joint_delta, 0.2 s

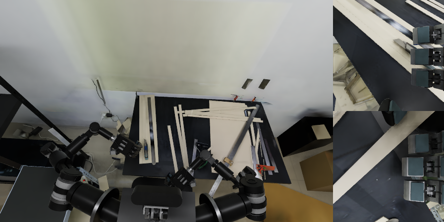R joints 125 -57 -138 -77 115 87 -120, 172 -110 2, 45 15 -88, 21 -98 -6, 19, tips -111 -67 130, -99 -99 124, -70 -110 123, -47 -128 116. L joints -112 -27 -58 87 -130 -82 -57, 359 258 86, 49 7 -87, 16 -99 2, 43, tips -110 65 132, -108 113 133, -85 132 132, -62 152 125. Camera -87 -24 1340, 54 1 -84, 5 -100 2

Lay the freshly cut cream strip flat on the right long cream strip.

R488507502478497490507499t500501501i500500500m500500500 L500500500500500500500499t500501500i500500500m500501500r500501500
